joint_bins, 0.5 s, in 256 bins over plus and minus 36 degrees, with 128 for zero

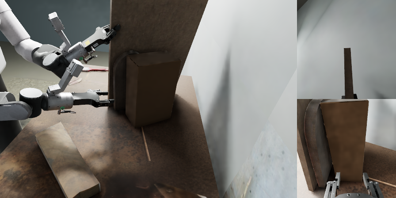R joints -19 1 10 -112 1 17 28, 466 -189 179, 91 33 -25, 32 -94 -7, 49. L joints -27 -11 58 -71 17 2 66, 516 -78 416, 85 11 52, 23 -96 -17, 17. Camera 425 -820 608, 26 78 -56, 96 -26 8

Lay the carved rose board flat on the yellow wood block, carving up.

122 127 98 151 138 75 98 175 132 144 129 106 118 120 135 0
